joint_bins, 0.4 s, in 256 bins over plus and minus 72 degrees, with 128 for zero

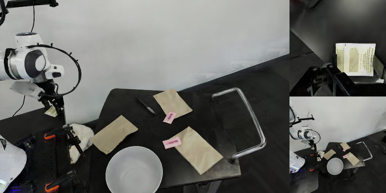R joints 27 15 21 -164 -24 168 26, 160 247 4, -11 -11 -99, -70 72 0, 63. Camera 361 -481 632, 22 69 -69, 93 -37 -7

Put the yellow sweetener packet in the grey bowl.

127 128 129 128 128 128 128 63
